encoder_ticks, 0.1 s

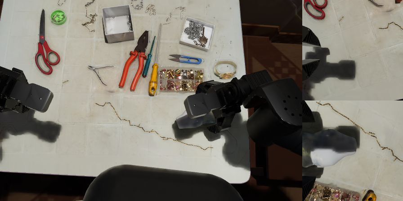R joints -34 -56 60 -132 21 45 80, 305 -138 45, -8 24 -97, 94 35 1, 89. L joints -106 93 -119 -139 -9 29 -78, 296 341 127, -1 1 -100, -95 31 1, 24. Camera 144 7 863, 22 1 -97, 5 -100 0
1661,1413,2733,542,2282,2557,2954,89,842,3105,689,462,1942,2381,1162,24

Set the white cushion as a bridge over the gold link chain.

1667,1419,2741,552,2286,2552,2943,90,842,3105,689,462,1942,2381,1162,24
